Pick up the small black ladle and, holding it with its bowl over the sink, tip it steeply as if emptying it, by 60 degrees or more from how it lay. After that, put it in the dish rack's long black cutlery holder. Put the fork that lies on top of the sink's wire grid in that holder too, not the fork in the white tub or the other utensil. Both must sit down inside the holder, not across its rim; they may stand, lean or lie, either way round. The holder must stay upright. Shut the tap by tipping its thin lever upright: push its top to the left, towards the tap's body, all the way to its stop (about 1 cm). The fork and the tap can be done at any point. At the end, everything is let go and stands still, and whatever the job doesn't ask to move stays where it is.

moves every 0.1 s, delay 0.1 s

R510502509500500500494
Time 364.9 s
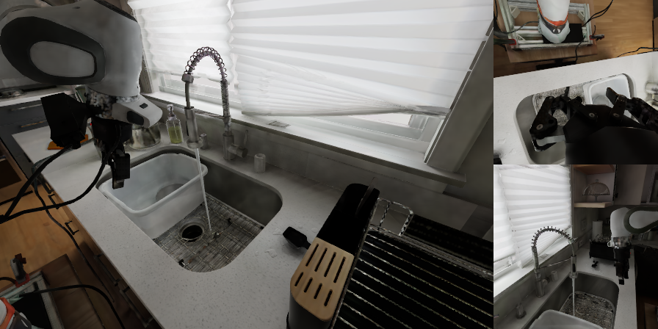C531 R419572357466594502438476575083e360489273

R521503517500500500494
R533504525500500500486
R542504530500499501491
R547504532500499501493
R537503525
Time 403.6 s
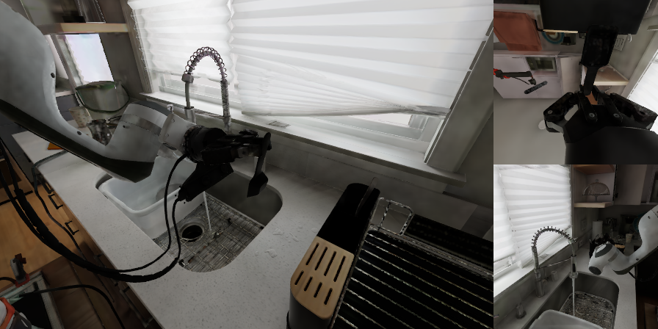C531 R510540334577475441561500579023e386487307

R531485481498500504490
R532487480497501504490
R534489480497500504490
R538490478497500504490
R533494482497500504490
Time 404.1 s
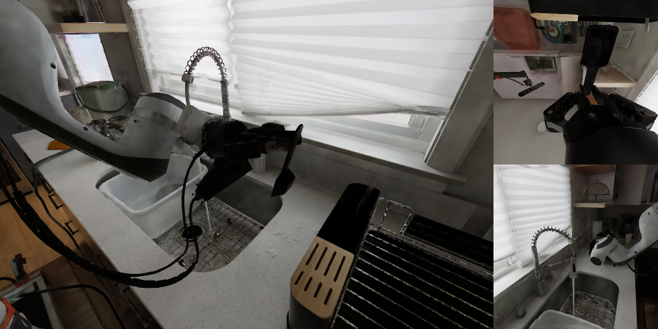C531 R522533326576475439562499578023e388487306

R535497480497501504490
R535501481497501504490
R535502481497500504490
R533503482497500503490
R527504486498500503490
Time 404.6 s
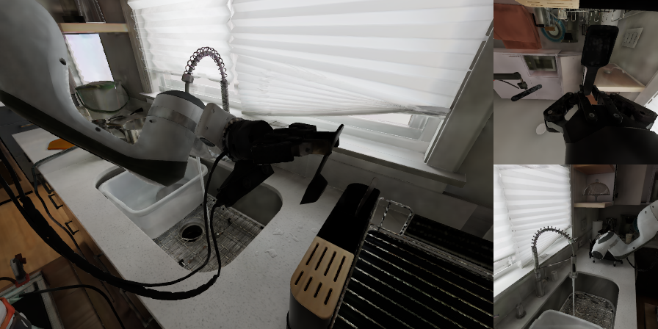C531 R533531318574475438564500577023e393488306

R522505490498500503490
R519506493498499503490
R517507494498499503490
R515507494499498503490
R514507494499498503490
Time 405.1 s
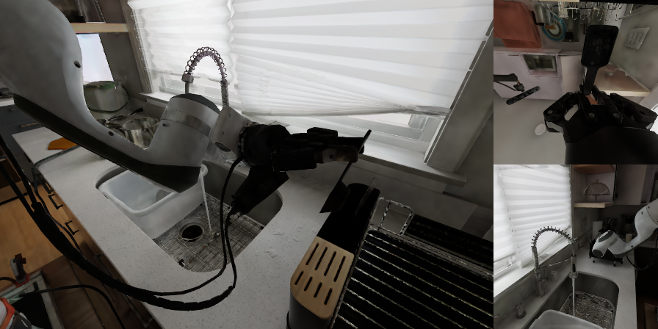C531 R539531314574474437565501576023e397489306

R514506494499498503490
R513506493499498503490
R512506494500498503490
R510506496
R507505499
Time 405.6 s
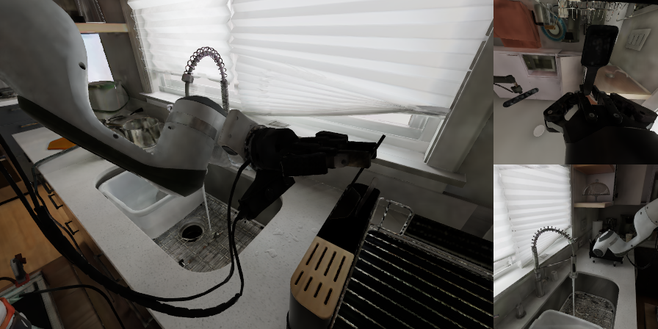C531 R542532311574474437565502576023e398490306

R506505500
R505505500
R505505500
R504504499
R503503499
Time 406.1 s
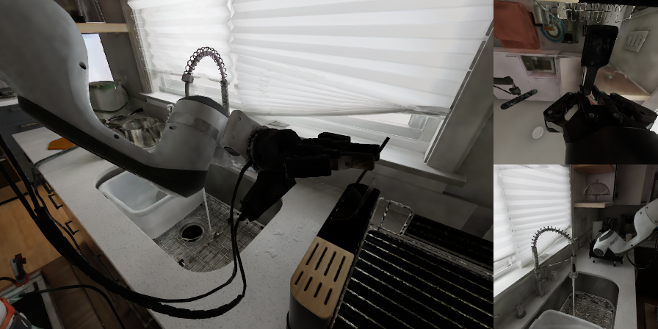C531 R543533311575475438564502577023e399490306

hold
hold
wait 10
R499509500
R499518500
R499532500
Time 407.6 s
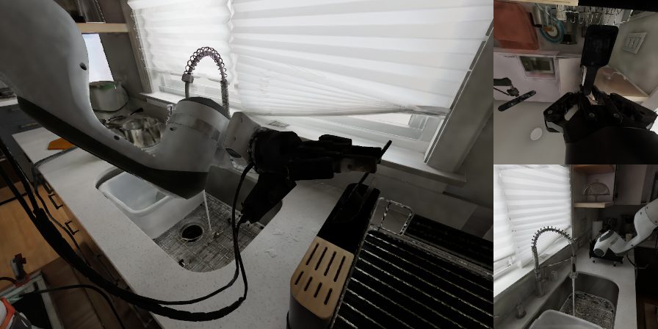C531 R544534311576476439563503577023e399490306

R498543499
R497537498
R496539498500501497490
R495540499500501497490
R495531500500500496490
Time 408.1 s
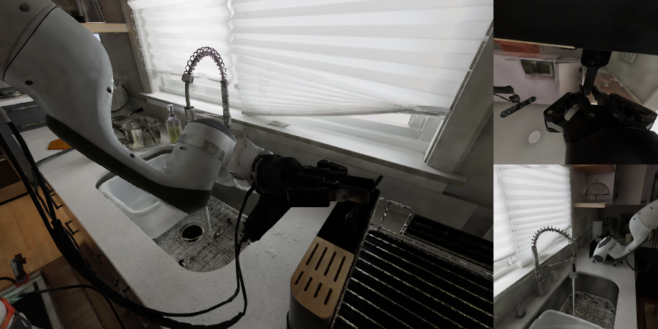C531 R545548311576478439564505577023e405493309

R494530500500500496490
R494528501500500496490
R494523501500500497490
R494518501500500497490
R494510501500500497490
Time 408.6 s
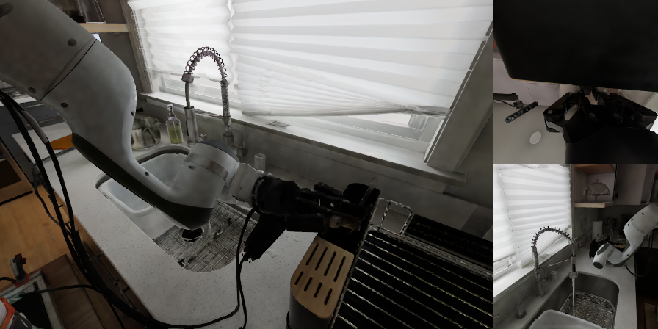C531 R545560311576478438564505577023e411496312

R494504501500500496490
R494500502500500496522
R494498502500500496522
R495498502500500496522
R495498502500500497515
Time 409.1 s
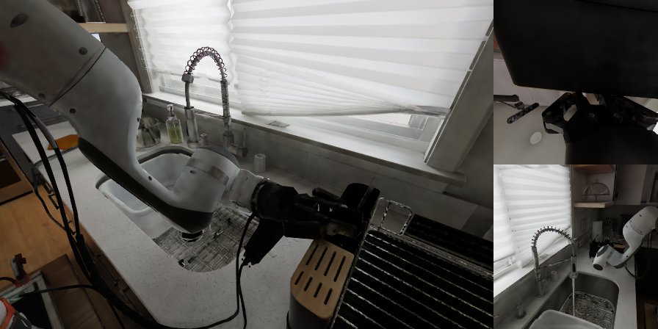C531 R545562311575477438564505577034e413498313

R495498502500499497507
R495499501
R496500500
R497500498
R498500498
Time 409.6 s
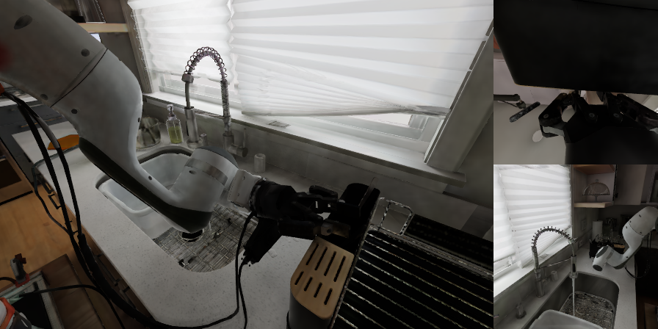C531 R544562312575476439564503577045e413498313

R499499498
hold
hold
R489495508500498504500
R479492517500497507500
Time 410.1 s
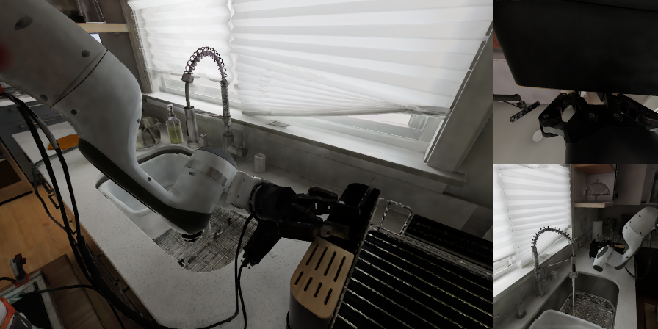C531 R543562311575475439564503577045e412497313

R469490525499494512500
R461489529499493517500
R459490527499493519500
R455493526499493521500
R454497526498492522500
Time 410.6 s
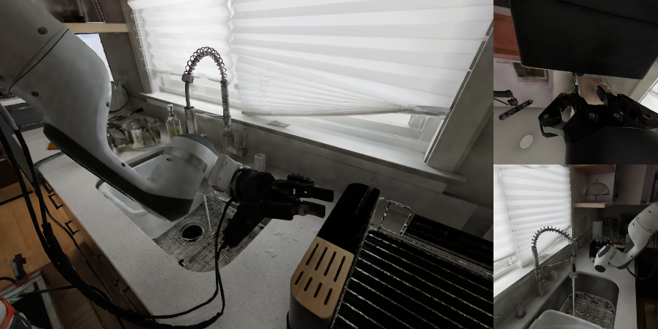C531 R535560321583484446556512582045e402492310

R461500520498494519500
R461504521498493520500
R461508524498492522500
R469507519498493518500
R467508522498492519485
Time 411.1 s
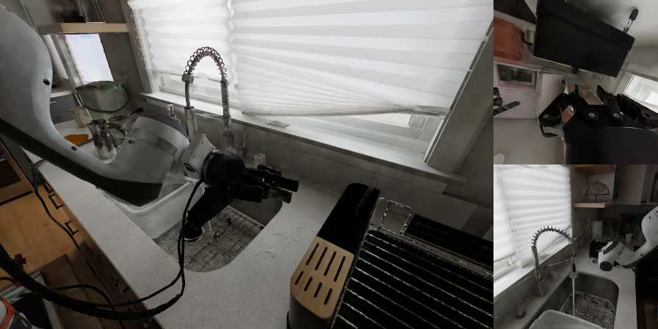C531 R522561331590502456542525587045e387487304

R466512524498491521485
R472510519498493517488
R470512521498492518500
R469516524498491519500
R474514520498493517500
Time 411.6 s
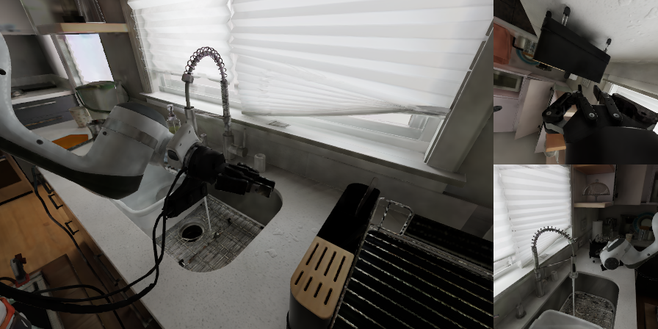C531 R513567338592520465527533590030e378486299

R473515522498492517500
R472519524498491519500
R476517520498492517500
R475519521499491517500
R474522523499490518500
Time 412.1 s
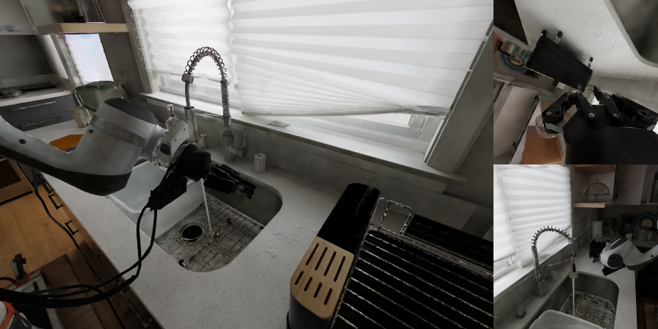C531 R504575347589537474510539591030e374485296

R477519520499491516500
R477521522499490517500
R477524524499490518500
R479522522499490516500
R479525523499490516500
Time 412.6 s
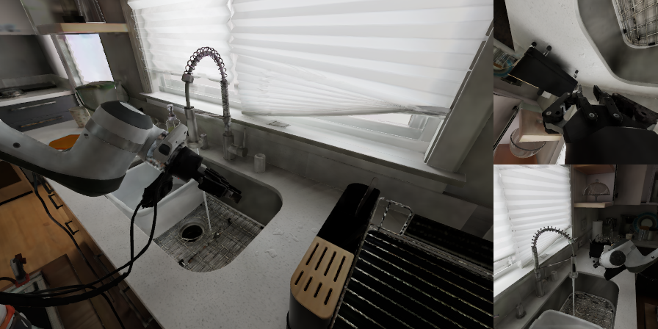C531 R495585354582554483492541591030e374485295

R479529525499490517500
R481529524499490517500
R482531526499490517500
R483534527499489517500
R484533527500490517500
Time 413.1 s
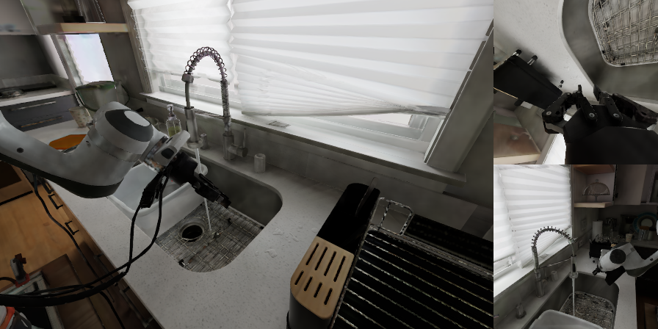C531 R487596361572568491474539588030e376485296

R484535527500490517500
R485536528500489517500
R486535529500489516500
R488537529500489515500
R489537530500489515500
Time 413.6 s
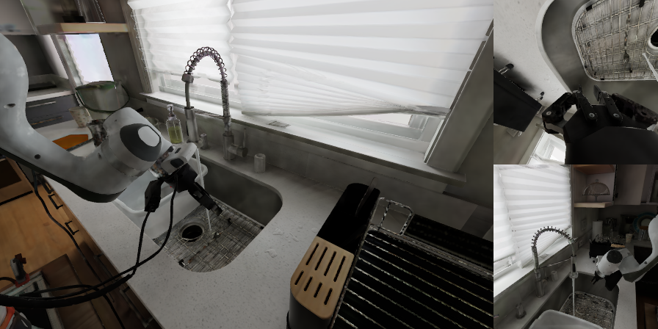C531 R478610368558582498456533584030e383486301

R491538531500489515500
R493539532500489515500
R494540532500489515500
R495541532500489515500
R500529527501492510500
